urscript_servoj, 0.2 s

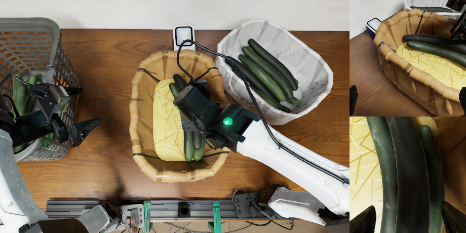R joints 44 86 68 -46 19 35, 289 -35 185, 53 6 -85, 11 -99 0, 58. L joints 32 83 78 -85 66 89, 280 247 306, 49 -77 -41, -84 -54 0, 96. Camera 67 56 789, 33 -4 -94, -9 -100 2
servoj([0.7759, 1.4997, 1.1923, -0.8076, 0.3263, 0.6148]) # right
rq_move(103) # right
servoj([0.5595, 1.4519, 1.3626, -1.4875, 1.1520, 1.5605]) # left
rq_move(1) # left

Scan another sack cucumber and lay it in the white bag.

servoj([0.7433, 1.5505, 1.1730, -0.7499, 0.3129, 0.5999]) # right
